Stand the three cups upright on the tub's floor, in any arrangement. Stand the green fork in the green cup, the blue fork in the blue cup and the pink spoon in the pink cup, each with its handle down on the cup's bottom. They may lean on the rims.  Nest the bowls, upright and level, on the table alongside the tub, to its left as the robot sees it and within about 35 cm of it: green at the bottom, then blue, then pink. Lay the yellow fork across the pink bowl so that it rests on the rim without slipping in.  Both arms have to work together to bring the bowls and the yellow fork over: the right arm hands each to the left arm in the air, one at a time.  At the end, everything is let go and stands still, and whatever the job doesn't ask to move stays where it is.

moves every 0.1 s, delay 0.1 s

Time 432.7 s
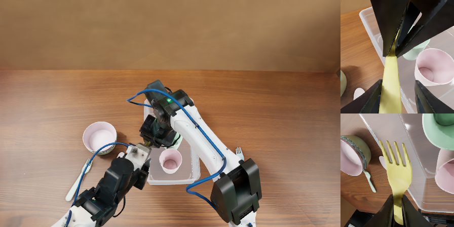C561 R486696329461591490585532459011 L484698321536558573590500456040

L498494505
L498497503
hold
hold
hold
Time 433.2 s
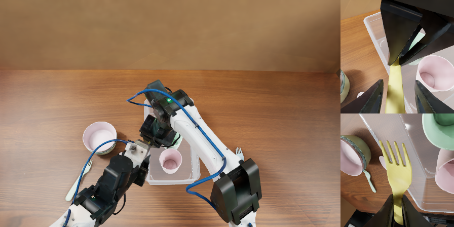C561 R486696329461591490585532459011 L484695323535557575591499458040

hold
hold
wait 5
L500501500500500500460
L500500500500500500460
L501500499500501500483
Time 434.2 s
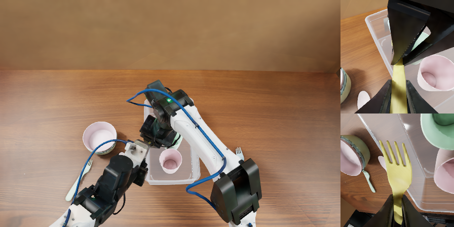C561 R486696329461592489586532459011 L483695323534557575591500459018

L502500499500501499483
L502500499500501499483
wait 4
R499501500500500500526
R499501500500500500526
R500501501500500500517
hold
hold
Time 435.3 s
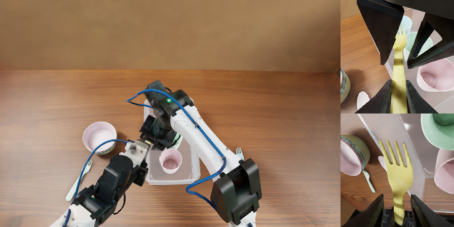C561 R486697329461591489586532459035 L484695323535557575591500458018

hold
R508487505501501500500
R516473510502501501500
R540475507502495498500
R561484504503489497500
R575498498502483494500 L487503505501498500490
R579503495503479493500 L474504511502496500490
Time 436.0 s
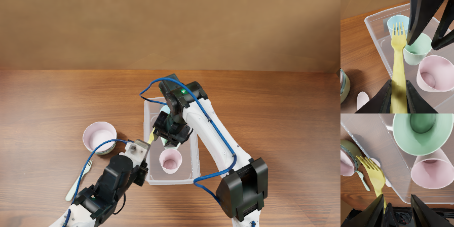C561 R500694330465592484588526459035 L484695324535556575591499458018

R578507493503475493500 L454510516503493500490
R578510493503474493500 L445514518504493501490
R579513492502473493500 L439515519504494501490
R580514491502472492500 L439516519504495501490
R580514491502472492500 L442520518503496501490
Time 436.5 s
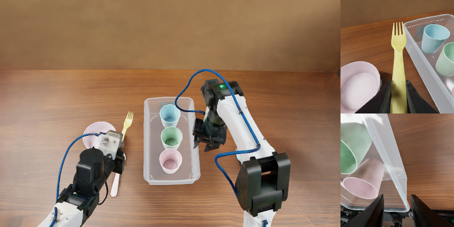C561 R532703328480594473597515479035 L461695334524548585597498474018

R579515491503472492500 L446522517502497500490
R578517493503473492500 L461520512
R577517494502473491500 L474517508499502500490
R561512495502475492500 L490510503500504501490
R546509496501478494500 L498505501500504501490
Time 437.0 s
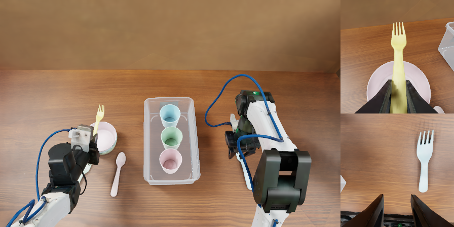C561 R563714325497595468600505506035 L440701342516544588598498483018

R526502497500484496500 L502503500500503501490
R513498498500489498500 L501503500
R506496499501494499500 L500503500
R504496499501496499500 L500504499
R503496499 L499503499
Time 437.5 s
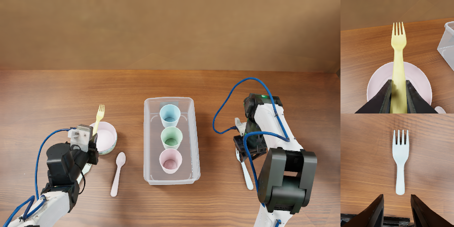C561 R571716324505595468598502521035 L440701342519543588598498480018

R503495500 L499502500
R502495500
R502495501
R501495501
R501496500
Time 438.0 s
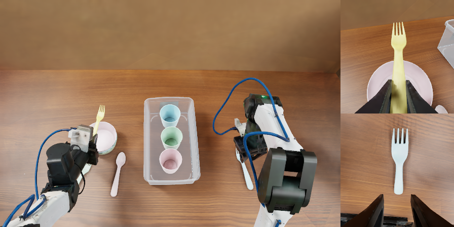C561 R572716324506595468597501523035 L440701342519544588598499480018

R501497500
hold
hold
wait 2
R501516497 L504505498492500502490
R502532493 L507510496485501503490
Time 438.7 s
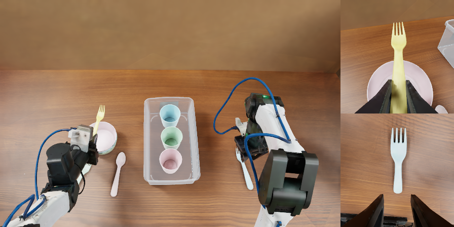C561 R572716324506595470597501523035 L440703342519546587598498480018

R501539491 L505508500486500505490
R500538492497500501500 L503501506492500506490
R499532496497500501500 L498505507497499505490
R498531495495500501500 L495512506499498504490
R498525494494500501500 L496509505501498503490
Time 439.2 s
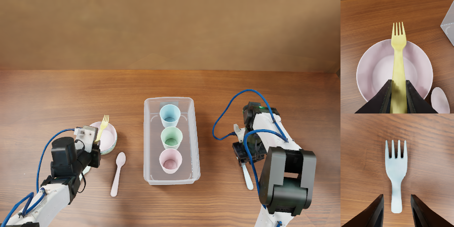C561 R573727323507596474597499523035 L441711340518562576598496480018

R498519494494500501500 L497504502500498502490
R498513495496500501500 L499502499
R498512496496500501500 L500502499
R498512495496500501500 L500502499
R498511496496500501500 L500502499
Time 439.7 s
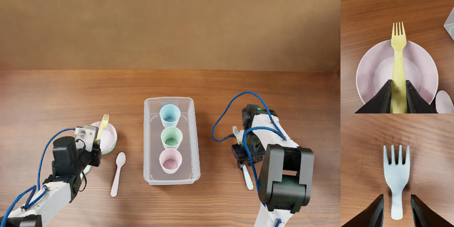C561 R573730323507596472597500523035 L440712341517562577598497480018

R498509496497500501500 L499502499
R498506498
R498505498
R498505498 L501501499
R498504498 L502501499
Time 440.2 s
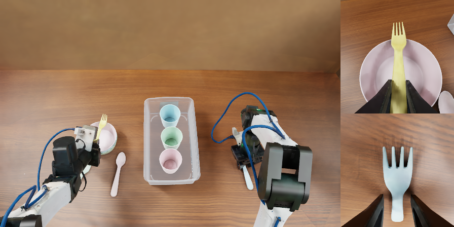C561 R572731322506595471597500523035 L439712341515562577598499482018

R498504498 L502501499
R498505498 L501501499
R499505498
R498505498
R498504498498500500464 L501500499500500500527
R498505498498500501464 L501500499500500500527
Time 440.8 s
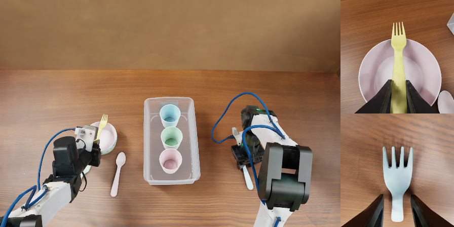C561 R572731322506595470597501523024 L440712341515562577598499482021

R499505499499500500488 L500500499500500500520
R498505499499500501488
R498504499499500501488
R498504499
R499504499
R499504499
R499487504501500500490 L499483501506500500500
R499470509504500500490 L498467502512500500500
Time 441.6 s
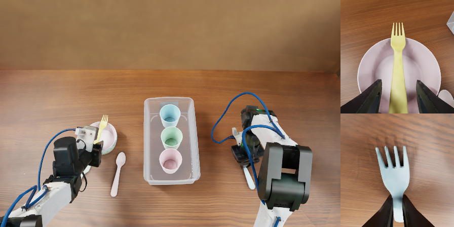C561 R573731322507595470597500523012 L440712340515563576598499481043

R487449517511498502490 L493452500507497499500
R475433526518496504490 L488446498500495498500
R461419534528495507490 L481462490485492496500
R450413539534495510490 L475475486476488495500
R446414537536496512490 L473495477467486493500
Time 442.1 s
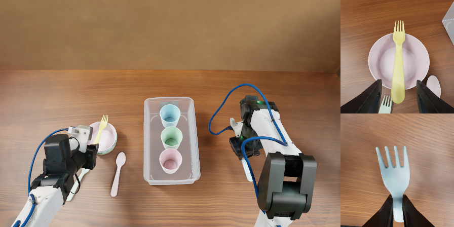C561 R566716328504598483596500527012 L438704332514574566599494486043

R445417535535497513490 L473506474463485493500
R442421536536497514490 L473514475461484493500
R439423536536497515490 L474518475461484493500
R435434534535496515490 L479514485469487495500
R433445532534496516490 L484512493477491497500
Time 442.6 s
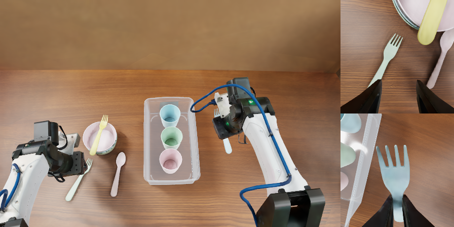C561 R544691345490595529594499535012 L429713314517598509597482513043

R430465531530496515490 L490504502489494499500
R430485529525497513490 L492499508497496501500
R430497529523497512490 L493496510502497501500
R433504531523498511490 L493496510502498501500
R451530522516500508490 L494497509
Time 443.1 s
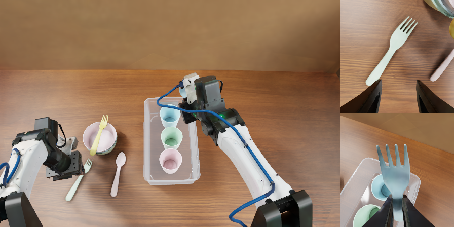C561 R513680364469567568590497544012 L428716311519598494596483521043

R468549513510501505490 L493496509
R487556503503502502490 L495497506
R496551498 L497499503
R502533499499503501490
R505520502500503501490
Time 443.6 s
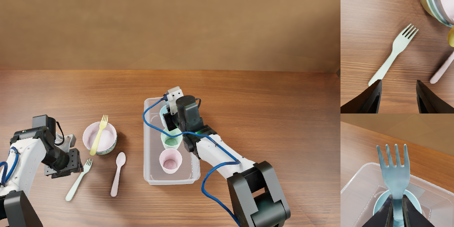C561 R503702370465556575589496545012 L426715313518598496596483522043

R504506503501503502490
R503498502501503502490
R502493501501502502490
R501491502502502502490
R501491502502502502490
